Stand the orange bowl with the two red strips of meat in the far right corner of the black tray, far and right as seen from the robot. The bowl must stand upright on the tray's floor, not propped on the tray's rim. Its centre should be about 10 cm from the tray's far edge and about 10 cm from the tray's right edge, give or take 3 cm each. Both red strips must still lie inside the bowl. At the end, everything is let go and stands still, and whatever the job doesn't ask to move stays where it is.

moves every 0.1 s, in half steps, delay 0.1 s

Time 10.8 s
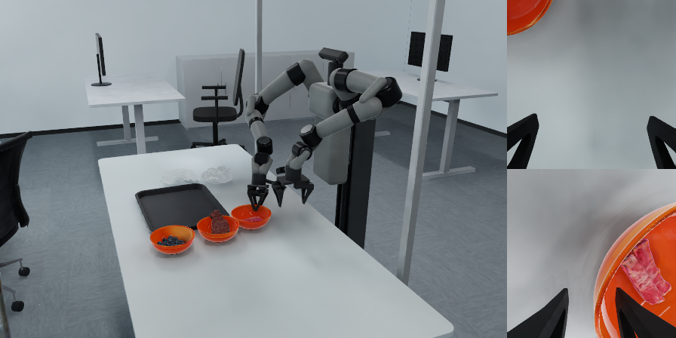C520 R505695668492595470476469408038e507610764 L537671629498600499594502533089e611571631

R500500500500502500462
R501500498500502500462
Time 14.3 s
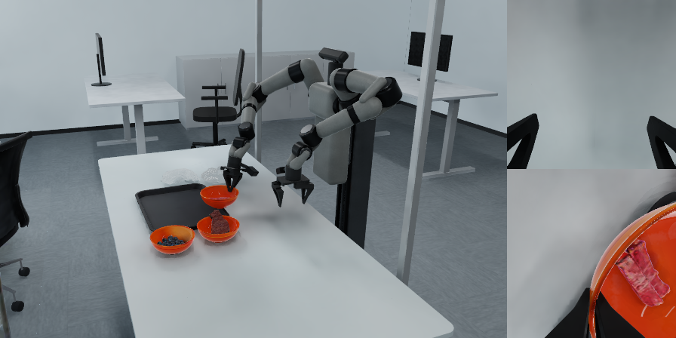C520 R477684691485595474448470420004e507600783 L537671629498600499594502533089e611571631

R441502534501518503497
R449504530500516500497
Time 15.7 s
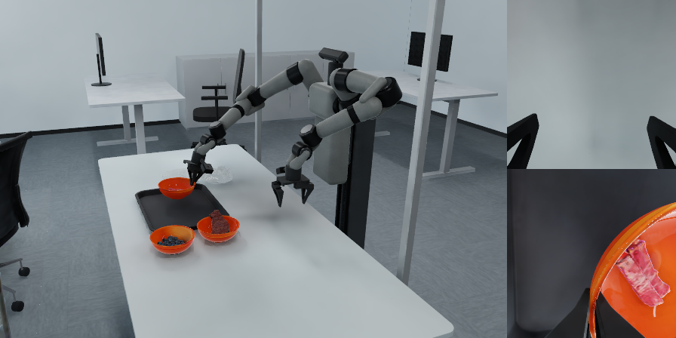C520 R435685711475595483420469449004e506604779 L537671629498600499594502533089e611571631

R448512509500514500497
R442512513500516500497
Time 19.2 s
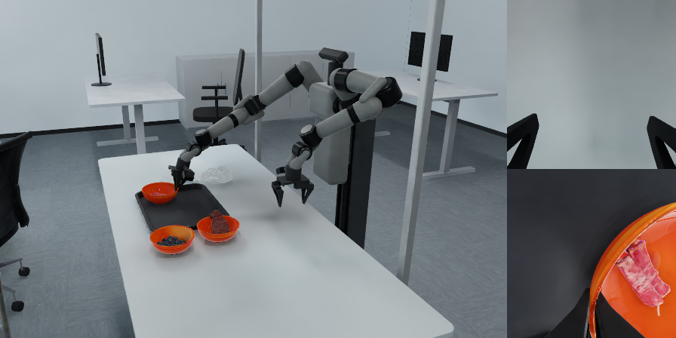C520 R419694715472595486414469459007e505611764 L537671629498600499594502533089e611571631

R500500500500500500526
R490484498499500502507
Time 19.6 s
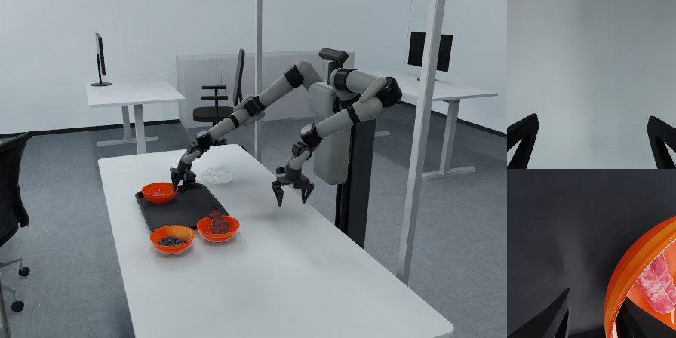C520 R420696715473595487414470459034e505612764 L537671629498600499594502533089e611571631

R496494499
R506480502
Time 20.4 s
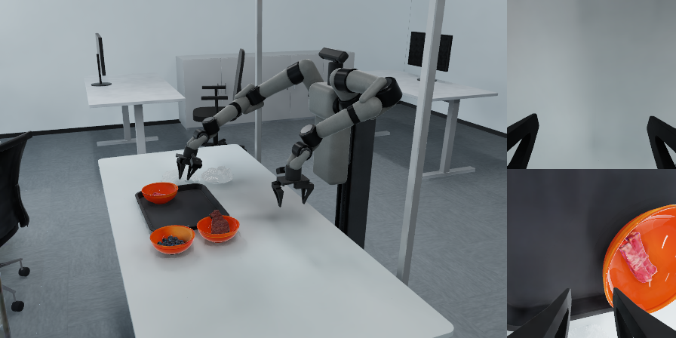C520 R430678717473595486414469458034e506600781 L537671629498600499594502533089e611571631

R506490517
R497500508
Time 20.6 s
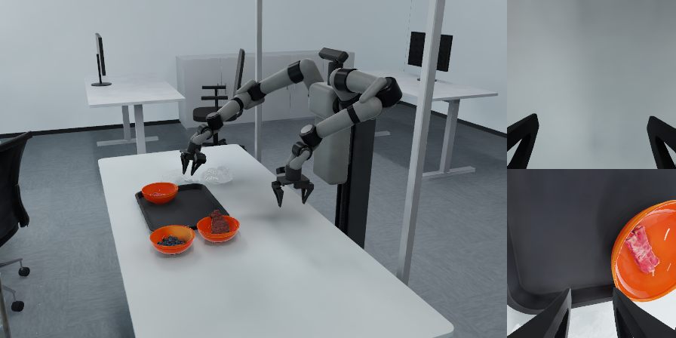C520 R431676719473595486414469458034e507598784 L537671629498600499594502533089e611571631

hold
hold
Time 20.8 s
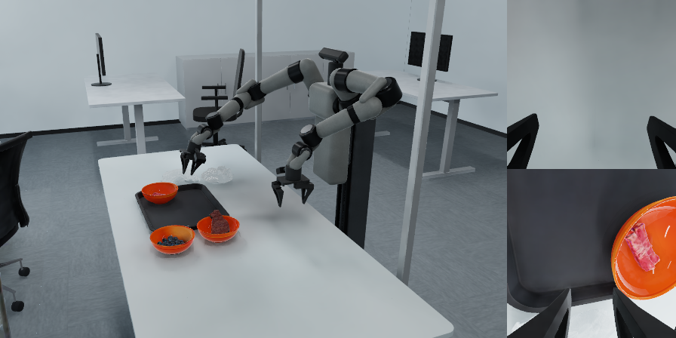C520 R431676719472595486414469459034e507598784 L537671629498600499594502533089e611571631

hold
hold
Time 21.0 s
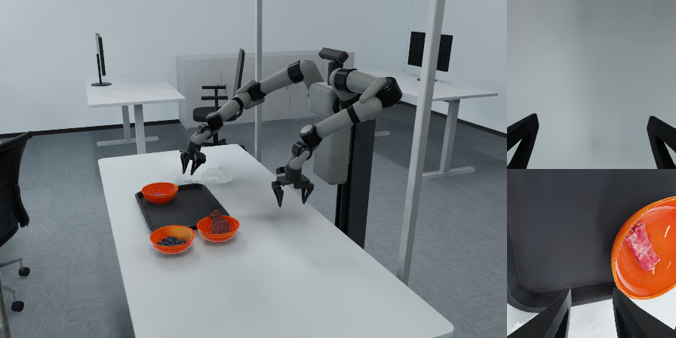C520 R431676719472595486414469459034e507598784 L537671629498600499594502533089e611571631

hold
hold
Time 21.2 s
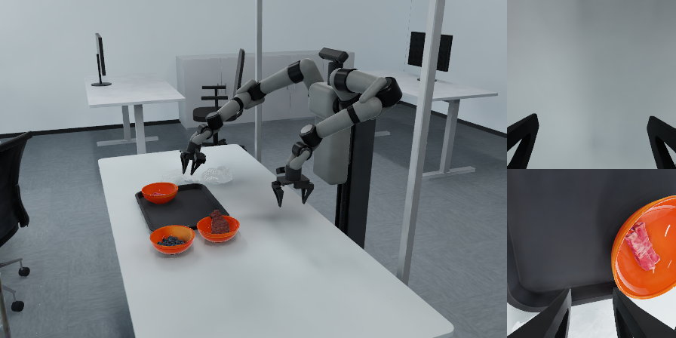C520 R431676720472595487414469459034e507598784 L537671629498600499594502533089e611571631

hold
hold
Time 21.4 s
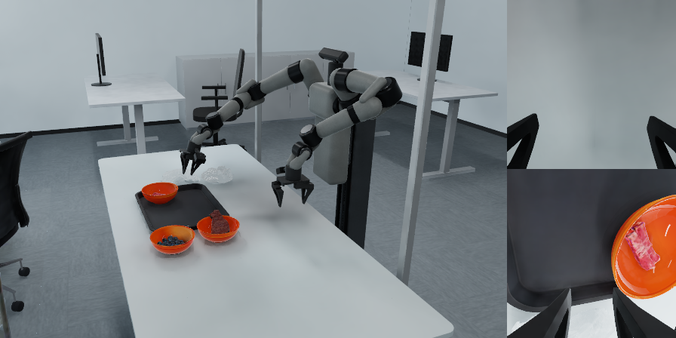C520 R431676720472595487414469459034e507598784 L537671629498600499594502533089e611571631

hold
hold
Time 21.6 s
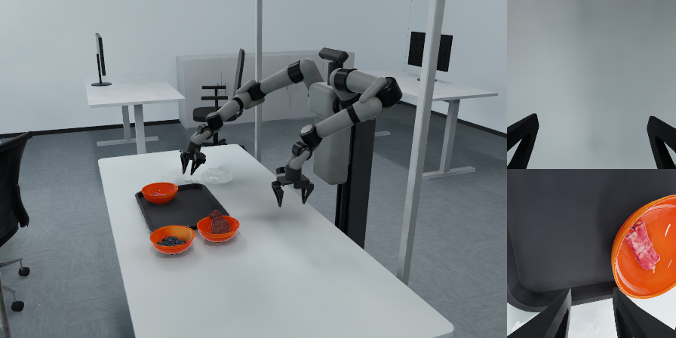C520 R431676720472595487414469459034e507598784 L537671629498600499594502533089e611571631

hold
hold
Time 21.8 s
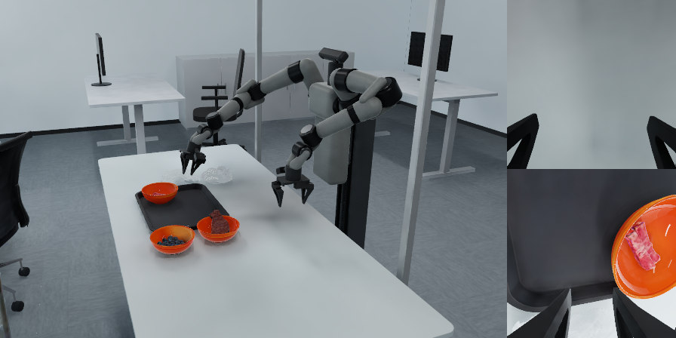C520 R431676720472595487414469459034e507598784 L537671629498600499594502533089e611571631

done
